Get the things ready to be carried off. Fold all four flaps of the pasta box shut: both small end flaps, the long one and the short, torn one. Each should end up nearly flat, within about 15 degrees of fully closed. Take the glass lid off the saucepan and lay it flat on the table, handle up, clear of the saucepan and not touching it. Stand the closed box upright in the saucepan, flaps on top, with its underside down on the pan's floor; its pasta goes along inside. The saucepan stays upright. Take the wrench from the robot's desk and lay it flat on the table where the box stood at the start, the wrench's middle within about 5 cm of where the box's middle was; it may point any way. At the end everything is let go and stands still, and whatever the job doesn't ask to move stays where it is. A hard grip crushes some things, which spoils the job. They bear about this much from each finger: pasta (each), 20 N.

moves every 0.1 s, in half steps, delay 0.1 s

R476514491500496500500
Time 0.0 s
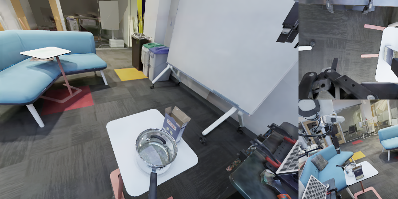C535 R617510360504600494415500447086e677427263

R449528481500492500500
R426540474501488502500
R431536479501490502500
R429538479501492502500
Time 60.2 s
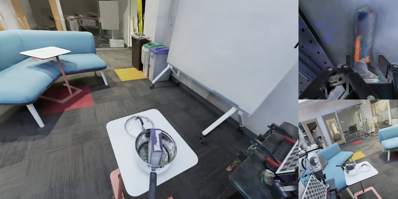C535 R608598279526596511404526499048e632429283

R502518494
R500512492
R497508491
R495504490
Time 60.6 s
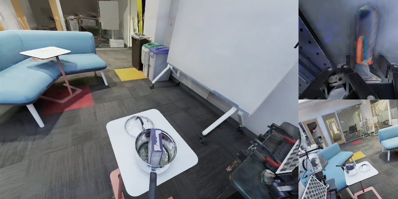C535 R609600279526596511404526499048e629430284

R495504490
R495504490
R495504490
R495504490
R495504490
R495504490500500506460
R495504490500500506460
R497504491501500504460
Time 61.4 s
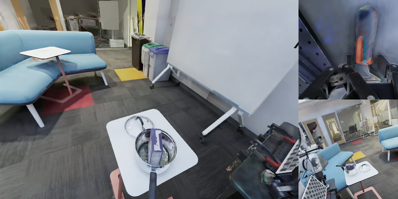C535 R609600279526596511403526499041e629430284

R498504491501500504464
R498504491499500504472
R500504492499500504472
R500504492499500504472
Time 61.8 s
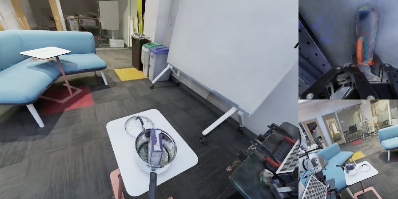C535 R609600279525596511403525499029e629430283

R500504492
R500504492
R500504492
R500504492
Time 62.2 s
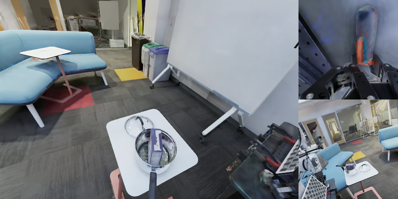C535 R609600279525596512403525499029e629430283

R500504492
R500504492
R483500478
R468498468
R452486457
R447476453
R449442468500496500490
R450410487501492498490
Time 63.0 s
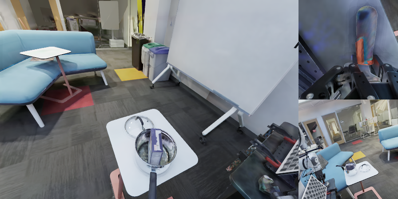C535 R602598272523597511403524499029e631429282

R446410526500488500490
R443420558499486504490
R451440575499486504490
R458466586499488502490
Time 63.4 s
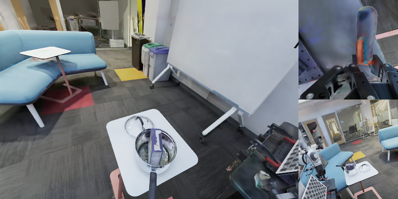C535 R592589276522597511403522494029e637427282

R459484588500488500490
R458496592502488499490
R469500568502490499490
R465506567501490498490
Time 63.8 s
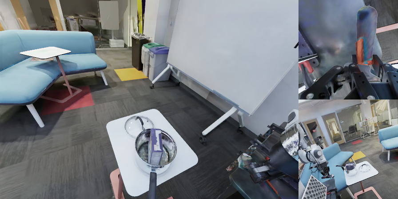C535 R586588288520597512403521490029e637427286

R463510568501488498490
R453512580500486500490
R462510564500488500490
R460512565500488500490
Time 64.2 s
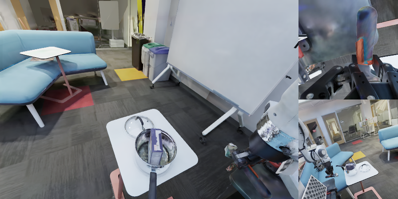C535 R582589297520597514403522487029e633428289

R455514568499488502490
R448516576499488502490
R459512561498490501490
R458516565498488501490
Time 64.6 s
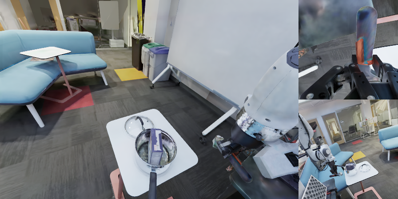C535 R577592307520597515404522483029e628431293

R455518568499488504490
R447520578499486504490
R458514563499488504490
R456516564499488502490
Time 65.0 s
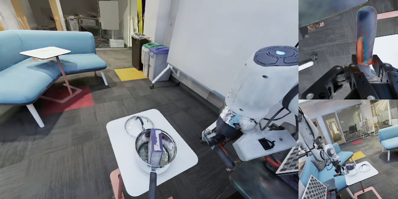C535 R572595317519597515404521479029e623434297

R453518567499488502490
R446520576499486504490
R457516560499490504490
R456520564499490504490
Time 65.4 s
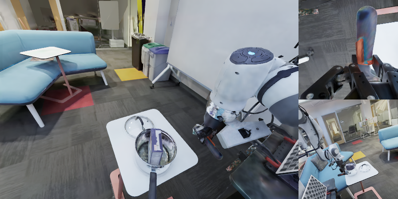C535 R566598328517597515405521475029e617439302

R455522568499488502490
R446524576499486504490
R455516562499488504490
R453518565499488504490
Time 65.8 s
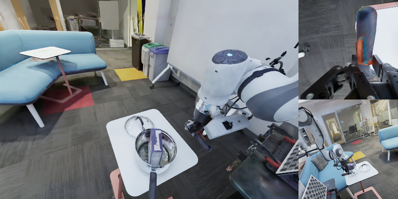C535 R561602337516597516406520472029e613443307

R450520569499488504490
R446524576499486504490
R455518560499488504490
R455528560499488504490
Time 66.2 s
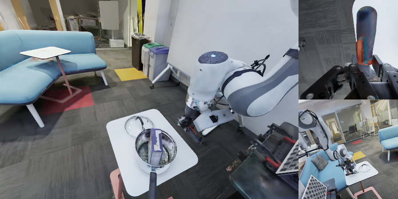C535 R556606347515598516407520468029e609449312

R453538559499486504490
R450546564499484504490
R451560560499484504490
R456570556499486504490
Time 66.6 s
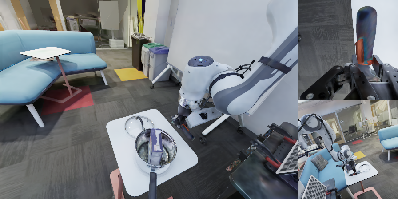C535 R551613355514598516409519463029e605456316

R459572546501488504490
R468552532501492504490
R470544522501492504490
R475534515501492504490
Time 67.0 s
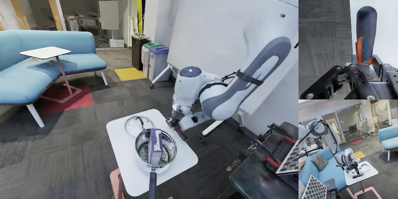C535 R549624359513598516410519461029e600466321

R475528513501492504490
R480522513501492504490
R480518513501494502490
R482510511501494502490
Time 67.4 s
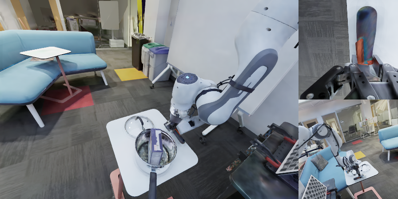C535 R548630360513598516410518460029e598471322

R481506509501494502490
R481504507501494504490
R483504508501494504490
R483506508501494504490
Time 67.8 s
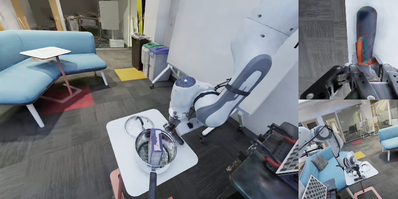C535 R548633360513598516411518459029e597473322

R483502508
R484500506
R486500504
R486500504
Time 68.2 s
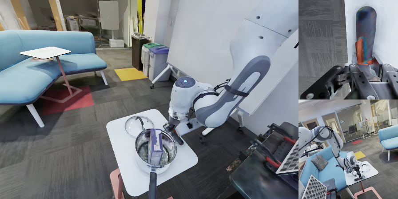C535 R547633361513598516411518459029e597474323

R486500504
R486500504
R489500503
R491500502
R496500501
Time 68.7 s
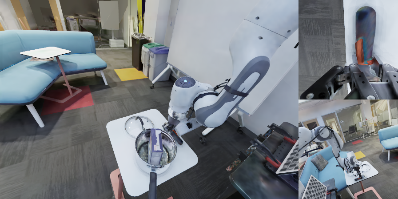C535 R546633361511598517411517457029e597474323

hold
hold
hold
R500500500500500500514
R500500500500500500514
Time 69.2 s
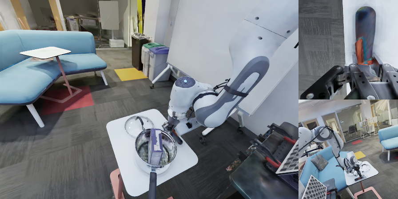C535 R546633361511598517411517457028e597475323

R500500500500500500514
R500498500501502498507
R502496501
R502494501
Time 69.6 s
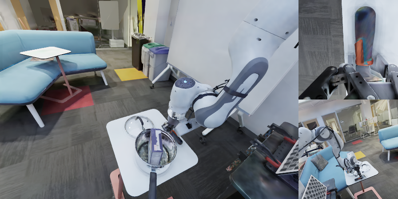C535 R545633361510598517411517457043e596475323

R502494499
R504496499
R504496499
R504496499
R504496499
R502452499
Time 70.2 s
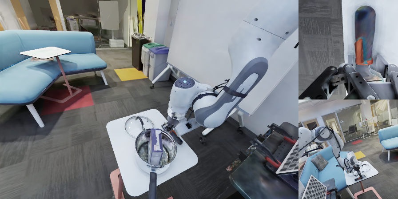C535 R546633361511598517412517457043e597474322

R502410499
R503372497
R509348490
R516342482
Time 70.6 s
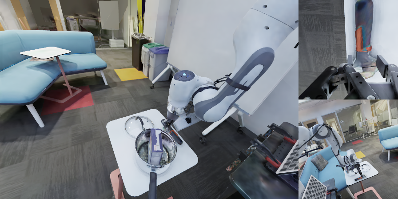C535 R543624364511597519411519458043e599469321

R521348477494498500500
R526376476492498500500
R528404477492498500500
R528442477492498500500
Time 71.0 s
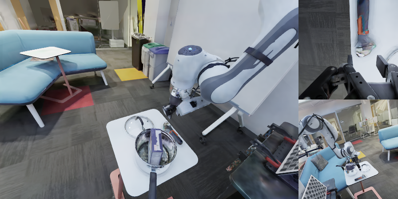C535 R543603364512597520411519459043e606455318

R525472478491498502500
R520490481491498502500
R518498482493498502500
R513496485493498502500
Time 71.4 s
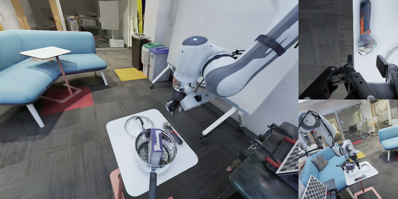C535 R544598363512597519411519459043e610450316

R510494486493498502500
R507494490495498503500
R504492495
R501496496
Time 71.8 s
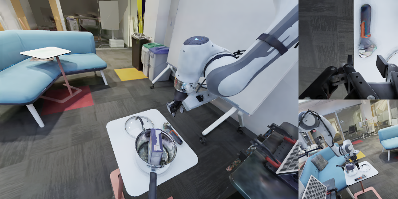C535 R546598362512598517411518457043e611449317

hold
hold
R498502499
hold
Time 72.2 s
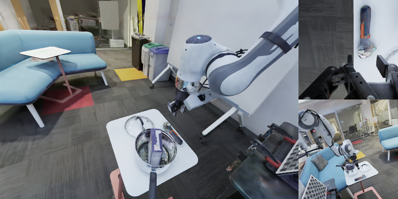C535 R546598361511598517411517457043e612449317

hold
hold
hold
hold
